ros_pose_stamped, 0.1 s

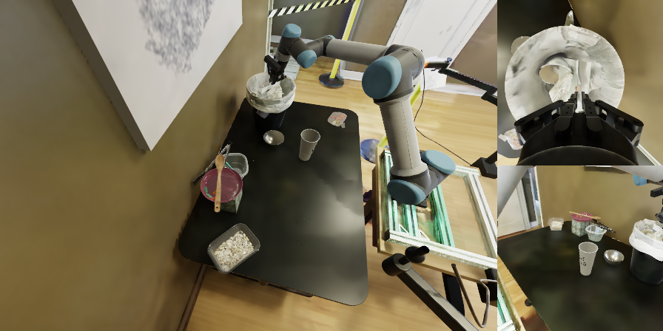R 753 -367 303, 27 -13 -95, 84 -45 30, 9. Camera 515 747 985, 20 -59 -79, -95 -32 -1
pose: {position: {x: 0.7529, y: -0.3668, z: 0.3033}, orientation: {x: 0.847, y: 0.509, z: 0.083, w: 0.126}}
gripper: {position: 0.0088}

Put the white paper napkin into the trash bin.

pose: {position: {x: 0.7518, y: -0.3647, z: 0.2801}, orientation: {x: 0.845, y: 0.513, z: 0.084, w: 0.125}}
gripper: {position: 0.0000}
